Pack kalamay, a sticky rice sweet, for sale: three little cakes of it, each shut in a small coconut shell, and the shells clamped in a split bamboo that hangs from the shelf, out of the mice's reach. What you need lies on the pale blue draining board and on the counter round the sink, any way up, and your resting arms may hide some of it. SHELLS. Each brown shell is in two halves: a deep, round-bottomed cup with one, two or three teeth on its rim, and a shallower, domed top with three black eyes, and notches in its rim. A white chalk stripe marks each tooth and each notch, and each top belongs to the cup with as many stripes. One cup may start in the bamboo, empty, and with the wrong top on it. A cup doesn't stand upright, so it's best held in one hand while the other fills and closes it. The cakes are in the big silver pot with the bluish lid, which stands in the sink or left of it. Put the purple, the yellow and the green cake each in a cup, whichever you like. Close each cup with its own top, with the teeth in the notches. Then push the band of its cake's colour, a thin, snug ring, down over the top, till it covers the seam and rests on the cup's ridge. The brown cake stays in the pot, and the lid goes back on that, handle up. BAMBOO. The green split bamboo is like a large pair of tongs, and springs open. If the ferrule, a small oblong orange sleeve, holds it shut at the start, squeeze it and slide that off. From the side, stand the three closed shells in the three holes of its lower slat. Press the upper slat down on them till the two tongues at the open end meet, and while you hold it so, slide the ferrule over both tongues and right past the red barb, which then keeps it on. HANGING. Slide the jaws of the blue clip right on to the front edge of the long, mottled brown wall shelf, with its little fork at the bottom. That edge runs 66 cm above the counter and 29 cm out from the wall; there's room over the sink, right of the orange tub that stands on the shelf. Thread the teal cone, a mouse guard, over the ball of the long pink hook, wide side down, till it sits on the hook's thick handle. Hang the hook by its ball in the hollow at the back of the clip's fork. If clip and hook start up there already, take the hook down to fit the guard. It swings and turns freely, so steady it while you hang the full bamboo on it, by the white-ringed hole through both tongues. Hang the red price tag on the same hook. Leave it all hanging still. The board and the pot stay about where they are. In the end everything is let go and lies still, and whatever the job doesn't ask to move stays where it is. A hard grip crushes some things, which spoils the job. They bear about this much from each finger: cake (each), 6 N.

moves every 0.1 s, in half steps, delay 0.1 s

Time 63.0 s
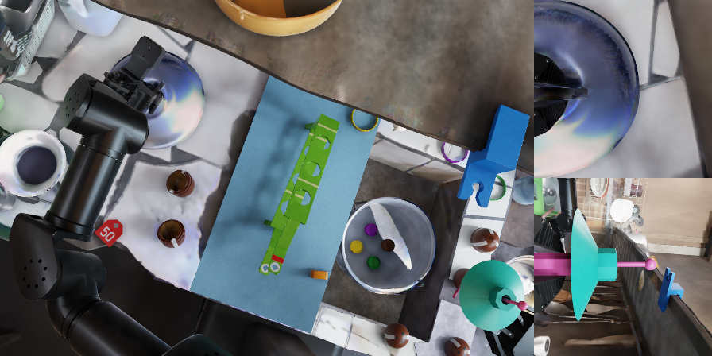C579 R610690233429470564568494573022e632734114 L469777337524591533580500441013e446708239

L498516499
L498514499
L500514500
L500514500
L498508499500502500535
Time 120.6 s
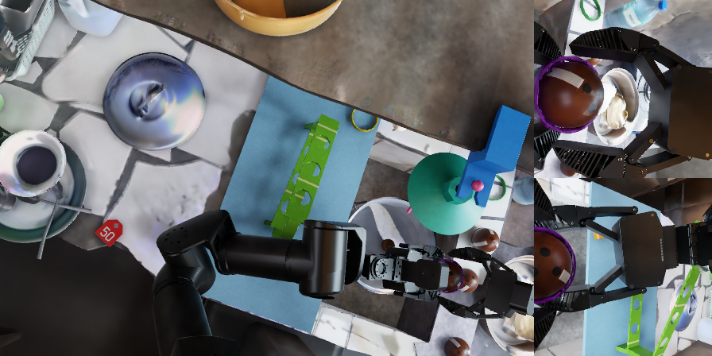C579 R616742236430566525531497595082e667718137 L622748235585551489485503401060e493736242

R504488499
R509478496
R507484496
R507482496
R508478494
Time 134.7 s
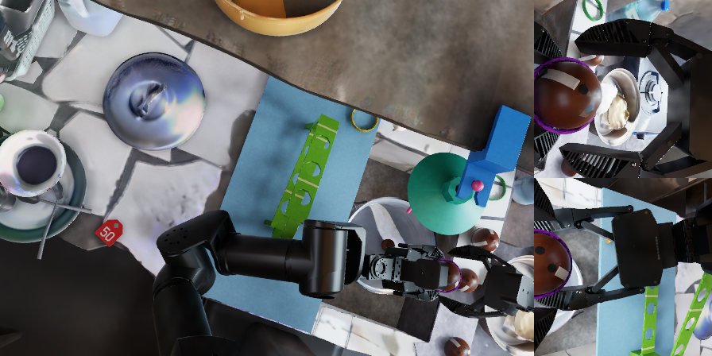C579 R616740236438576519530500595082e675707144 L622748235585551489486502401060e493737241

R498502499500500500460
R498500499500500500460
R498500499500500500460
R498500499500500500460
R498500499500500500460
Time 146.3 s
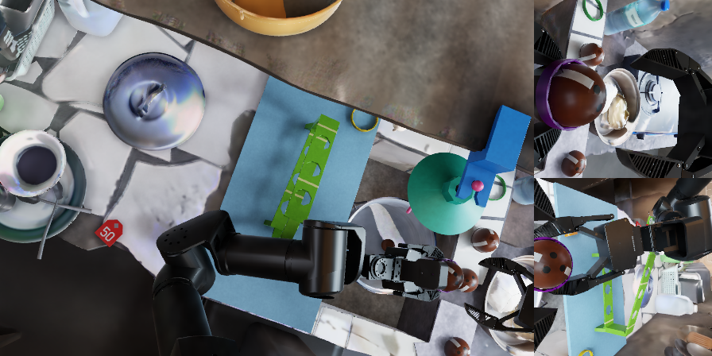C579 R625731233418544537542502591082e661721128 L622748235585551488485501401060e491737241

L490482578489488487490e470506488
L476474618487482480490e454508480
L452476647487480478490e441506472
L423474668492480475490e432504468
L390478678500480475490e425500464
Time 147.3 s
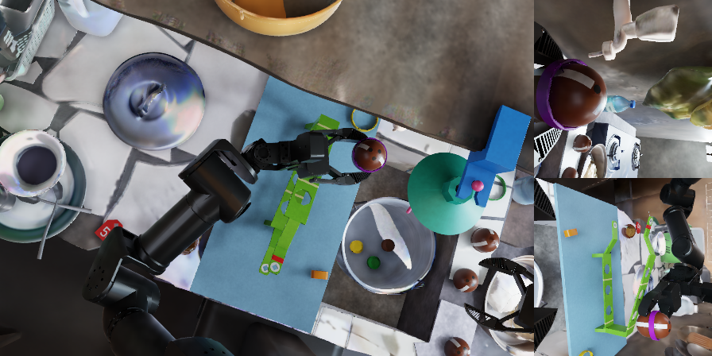C579 R625731233418544537542502591082e661721128 L573736299597522506505507400060e463734228

L359498550521498507490e451478475
L392500532516498508490e464482480
L436502516509498506490e478490488
L476502506e493496494
L496502501
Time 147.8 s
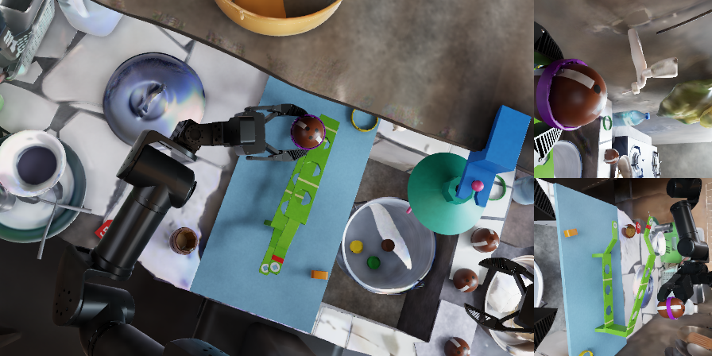C579 R625731233418544537542502591082e661721128 L551735306596526510505519402060e454731223

hold
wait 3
L496508507e506506500
L484528523498498499490e525522498
L473556539495494497490e549540496
L471586540488494497490e570550493
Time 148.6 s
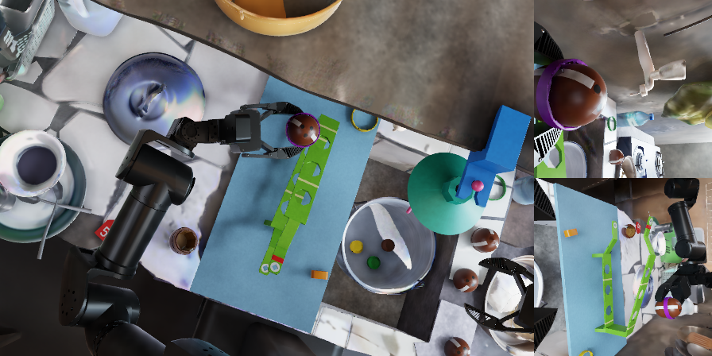C579 R625731233418544537542502591082e661721128 L547742310596526511506518402060e460735223

L479612526482496497490e584552495
L497622503478500496490e590546495
L515620481474504497490e586538495
L526598470476506496490e573526498
L523558477486506496490e546514499
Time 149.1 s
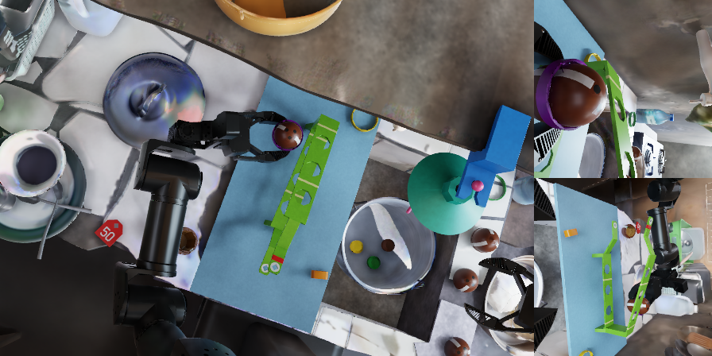C579 R625731233418544537542502591082e661721128 L548771308596526503503499400060e477745221

L510522492494502498490e518504501
hold
L499496502
hold
hold
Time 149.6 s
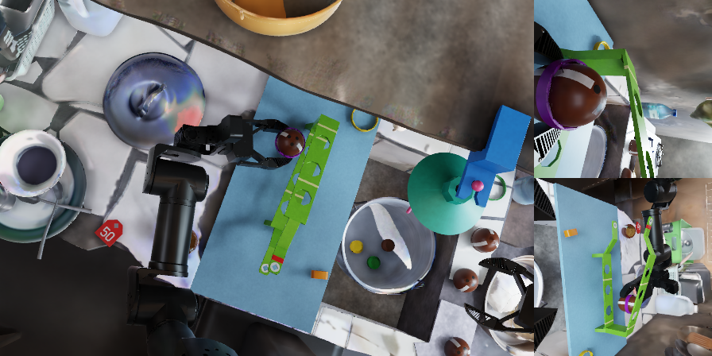C579 R625731233418544537542502591082e661721128 L549774307597526501502496400060e482746221

hold
hold
R500500500500500500465 L511498497
R500500500500500500465 L522496493498500501490
R500500500500500500471 L520498493
R500500500500500500488 L522500493
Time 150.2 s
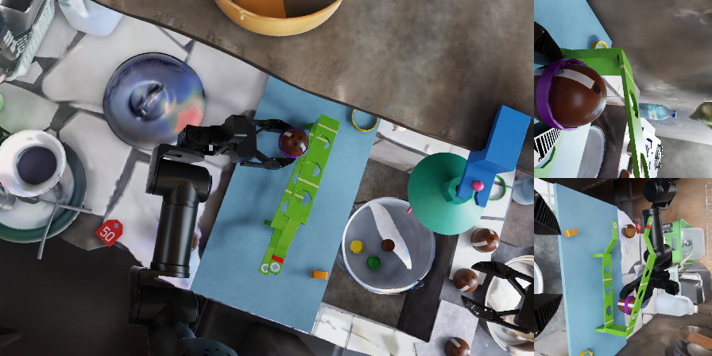C579 R625731233418544537542502591050e661721128 L552773307596526501503495400060e482746221

L526502494e494498500
L523500491e489496501
L519502490
L527502492
L522502493
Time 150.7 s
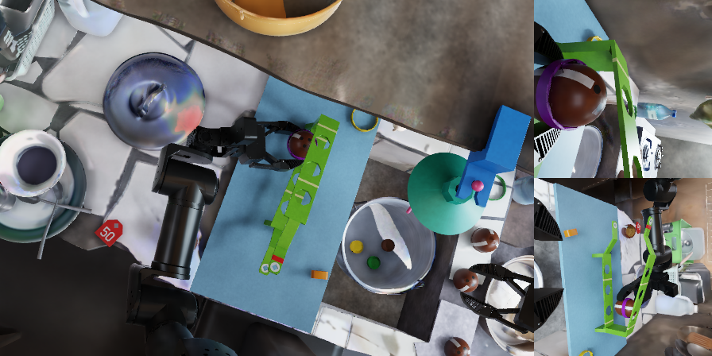C579 R625731233418544537542502591048e661721128 L557773306596527502503495400060e482746220

L522500495
L524500496
L526500494e493496504
L522500495e488496505
L514506495
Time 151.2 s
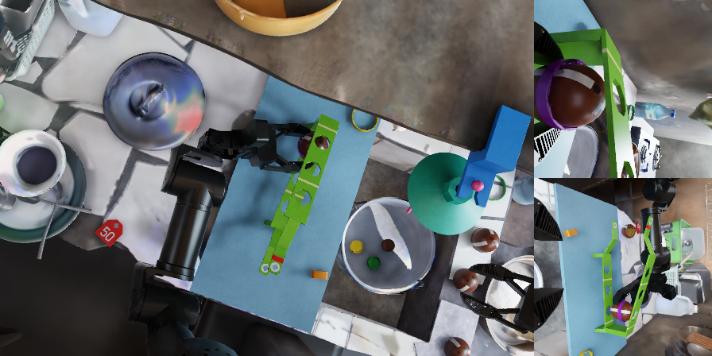C579 R625731233418544537542502591048e661721128 L562774305596527502503495400060e483747220

L514506495
L509510498
L507512498
L504514499
L504514499e492496506
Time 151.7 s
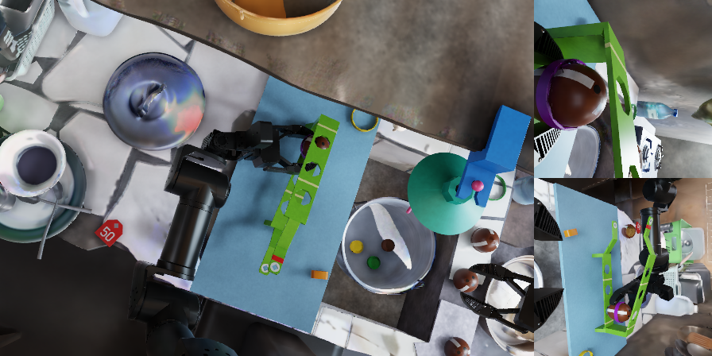C579 R625731233418544537542502591048e661721128 L564776304596526501503495400060e483746221

L504508499e490496506
L501508498
L501504498
L501502498
L501502498497500503514
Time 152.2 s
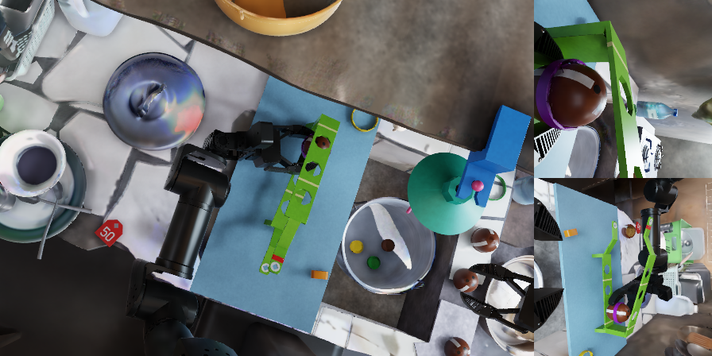C579 R625731233418544537542502591048e661721128 L564776305597526501503496400060e482746222

L499502498499500502513
L499502498500500500512
L499504498499500502505
hold
hold
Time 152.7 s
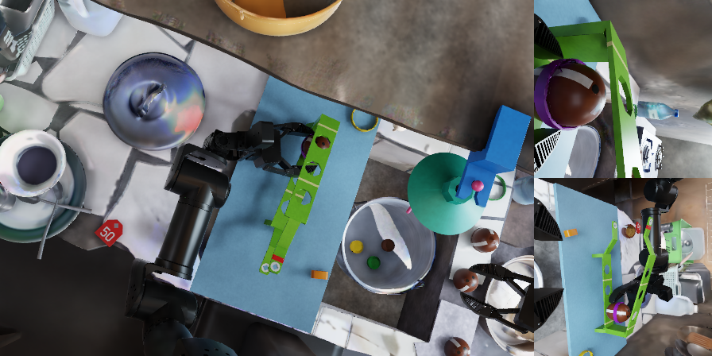C579 R625731233418544537542502591048e661721128 L564776305596527501503495400071e482746221

hold
hold
L494500498
L488498499
L484496500
L481494501
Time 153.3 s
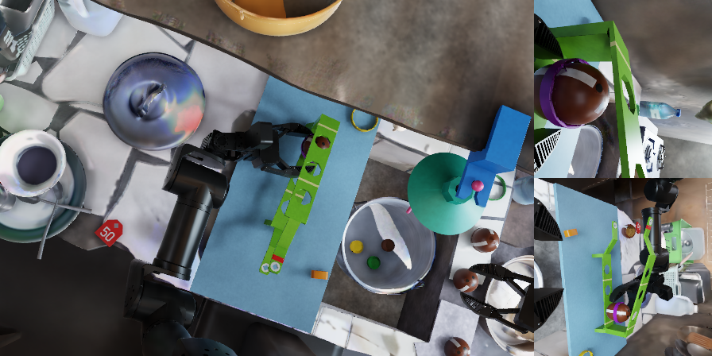C579 R625731233418544537542502591048e661721128 L562776304596528501503495400071e481746221

L481494503
L481494503
L483494504
L487496503
L487496503
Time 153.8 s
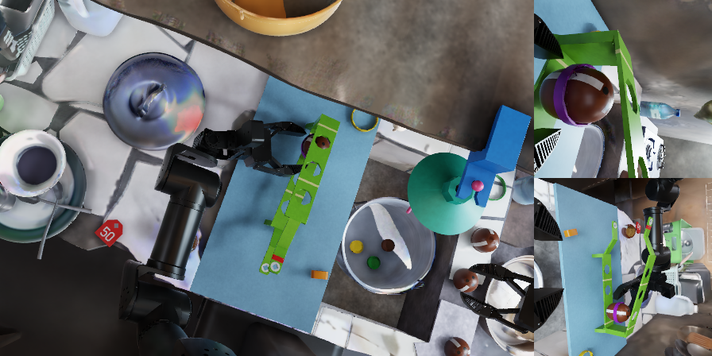C579 R625731233418544537542502591048e661721128 L558775305596528501503495400071e479745221

L487496503
L487496503
L489496503
L491496504
L491496502
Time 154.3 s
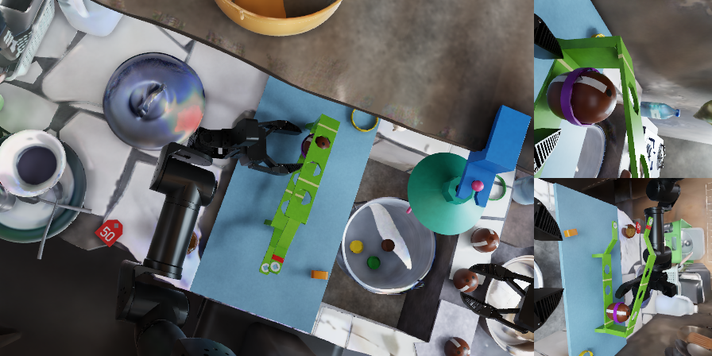C579 R625731233418544537542502591048e661721128 L556775305596528501503495400071e477745221

L493496502
L493496502
L493496502
L491496502
L491496502
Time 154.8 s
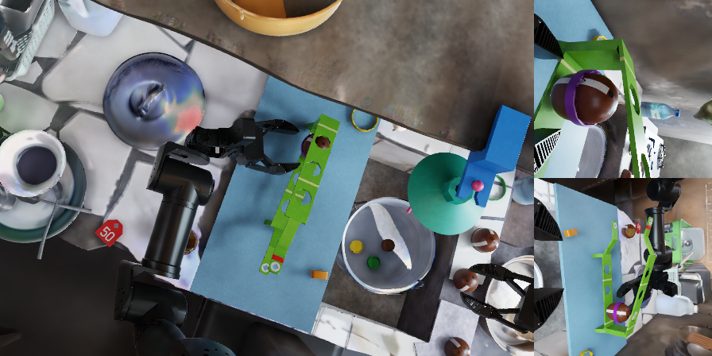C579 R625731233418544537542502591048e661721128 L554774306596528501503495400071e477744221

L491496502
L491496502
L491496502
L493496502
L493496502
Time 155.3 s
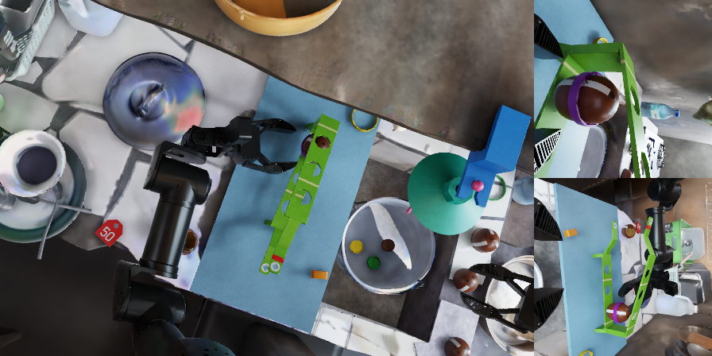C579 R625731233418544537542502591048e661721128 L552774306596528501503495400071e476744221

L493496502
L496498501
hold
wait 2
L490500497e497500497
L466508489501498502500e484502481
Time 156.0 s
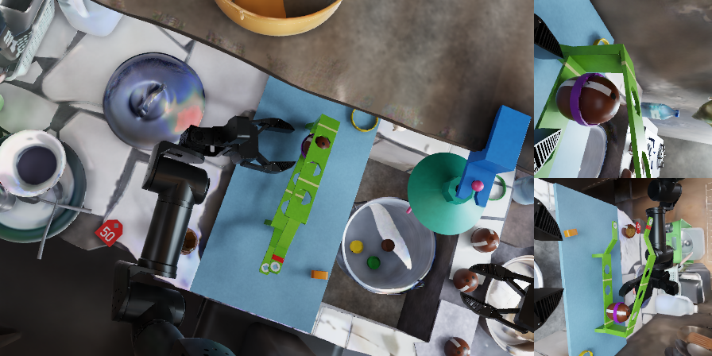C579 R625731233418544537542502591048e661721128 L551774306596527501503495400071e474744219

L432518476502496507500e467502460
L401524460503494511500e450500439
L377526447504492516500e437492424
L360524433505494522500e430484412
L351516422505496528500e425472408
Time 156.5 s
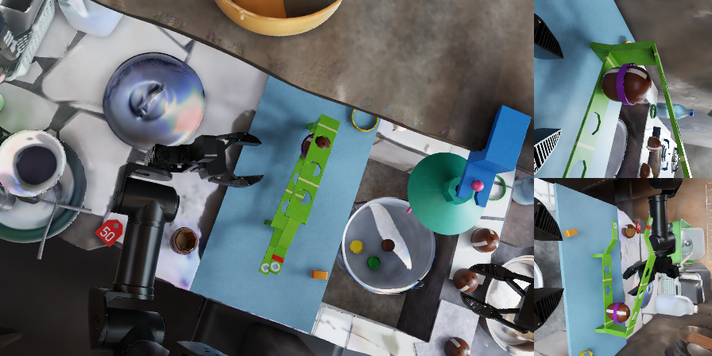C579 R625731233418544537542502591048e661721128 L526779295592538507508499400071e463742206

L352504416506500531500e423458408
L361492414507504535500e426446412
L375484416507508537500e431440422
L395476419505512534500e439434432
L413474428504514532500e448436445
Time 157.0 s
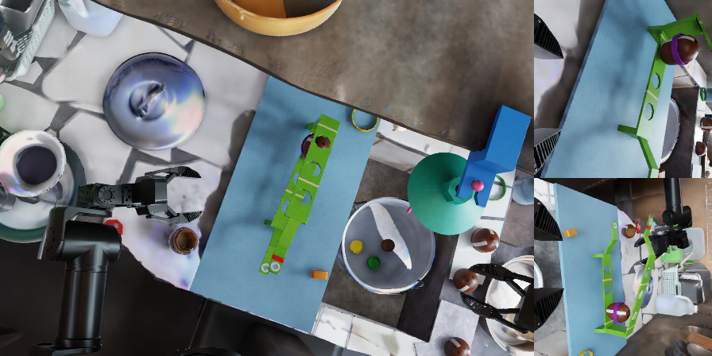C579 R625731233418544537542502591048e661721128 L493776275578562506502506400071e446730187

L435476442503514528500e459442458
L453480457503512521500e470454472
L474488473500508515500e484472483
L491494487500504506500e493488494
L499498498
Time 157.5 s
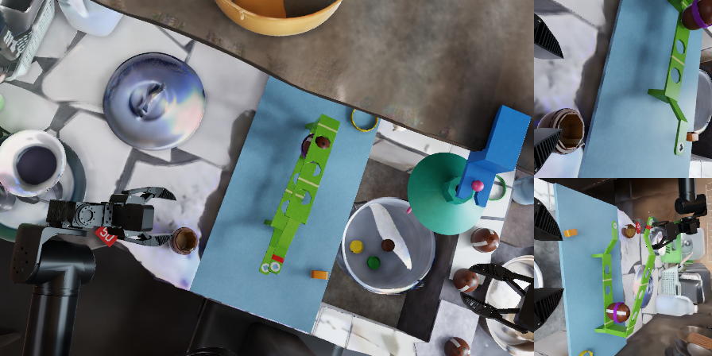C579 R625731233418544537542502591048e661721128 L483772265568574501493508401071e439720179

hold
hold
hold
L501524473490494497500e503498482
L502568422470482494500e511492451
L503580402465480493500e513490441
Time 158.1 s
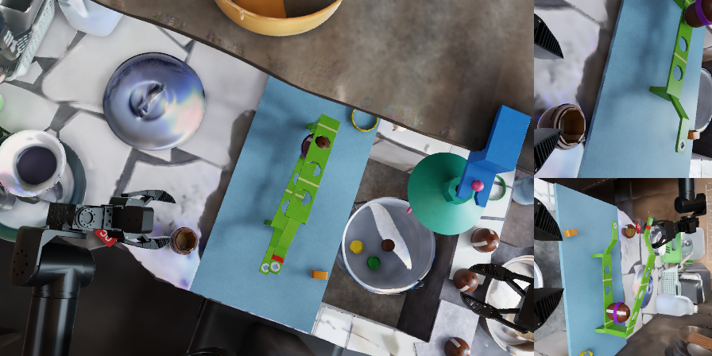C579 R625731233418544537542502591048e661721128 L482778259569573499498500400071e439720177

L504544439481490495500e507494465
L502510484
hold
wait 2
L506512502503502503500
L509522504506504508500
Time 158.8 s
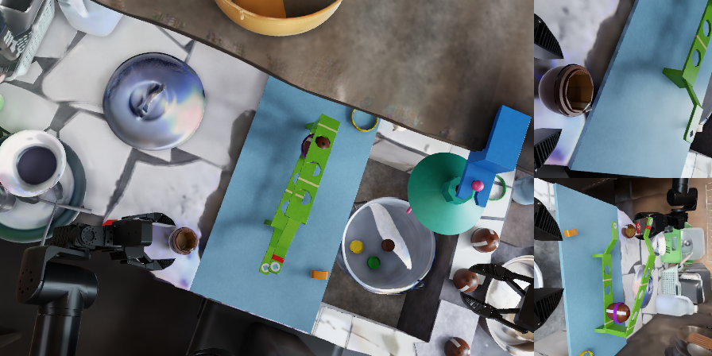C579 R625731233418544537542502591048e661721128 L483784252570572496502492400071e441719171

L508516502503502505500
L510510501501502502500
L512514501
L512514501
L510514501
